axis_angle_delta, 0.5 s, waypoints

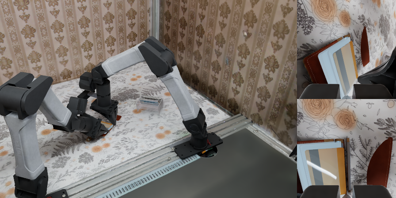R 271 -63 20, 5 1 -100, 62 -78 2, 0. L 236 -16 22, 45 -63 -63, 25 -59 77, 0. Camera -630 252 762, 74 -39 -55, -47 -88 0

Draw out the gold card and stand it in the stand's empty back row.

right position: 1.3 0.9 1.9; rotation: -0.50 0.76 0.42 1.0
left position: 0.2 0.0 0.6; rotation: 0.94 -0.01 0.34 2.5
